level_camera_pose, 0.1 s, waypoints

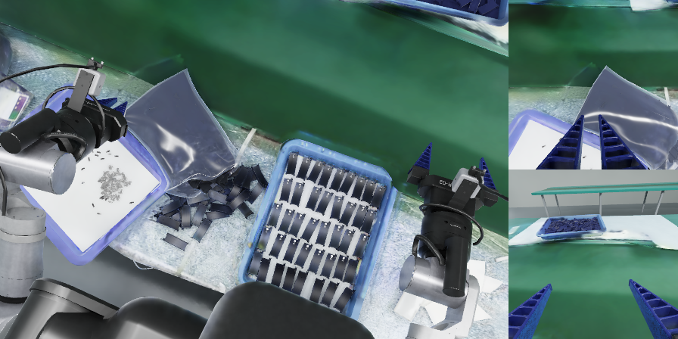R 404 1016 277, 29 24 93, 95 1 -30, 103. L -266 978 373, 30 68 67, 92 -2 -39, 21. Camera 1155, 0 97 24, 100 0 0
R601754319529524593595501470103 L434744343530568567592498461021

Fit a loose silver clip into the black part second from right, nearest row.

R609755316532525591594501467103 L410762339512577563598499482020
